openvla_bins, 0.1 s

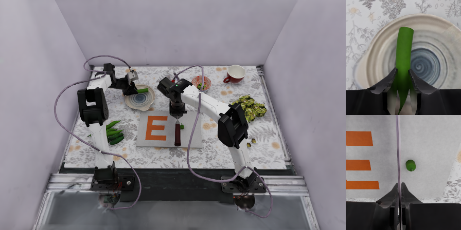R 24 4 962, 4 24 97, 100 -1 -4, 2. L -216 -144 1134, 79 4 62, 31 84 -45, 16. Camera 934, -2 -53 -85

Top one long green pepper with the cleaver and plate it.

128 128 128 128 128 128 0 128 128 127 128 127 127 0
